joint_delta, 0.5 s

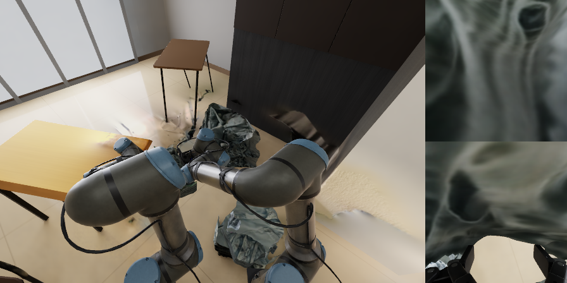R joints -48 -115 -103 -42 106 -82, 505 148 631, -7 33 -94, 82 55 13, 88. L joints -53 -101 -120 -58 67 112, 491 293 629, 11 -43 -90, -96 -27 1, 88. Camera -93 23 1515, 70 0 -72, 3 -100 3

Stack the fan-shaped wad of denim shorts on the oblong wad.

R488508466526509484500 L478502470538491479500
